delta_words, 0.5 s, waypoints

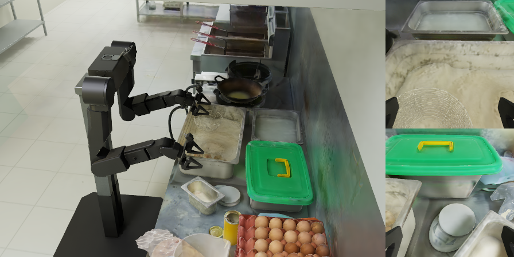R 36 1072 1323, 93 36 -9, -9 -2 -100, 99. L 84 1082 1778, 92 37 -12, -13 2 -99, 99. Camera 1284, 0 56 83, 100 0 0

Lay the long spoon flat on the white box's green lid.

R right 2 up 11 near 63 tipaway 1 cw 9 tipleft 3 close 17
